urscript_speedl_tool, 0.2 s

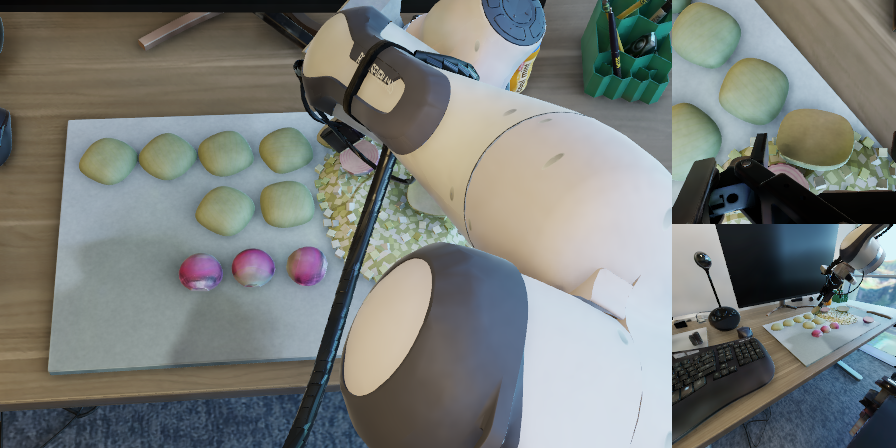R 62 780 663, -35 86 38, 56 -13 82, 89. Camera 861, 5 84 54, 100 -6 0

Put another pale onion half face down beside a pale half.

speedl(in_tool([-0.003, -0.001, 0.001, 0.00, 0.00, 0.00]), a=5)
rq_move(0)
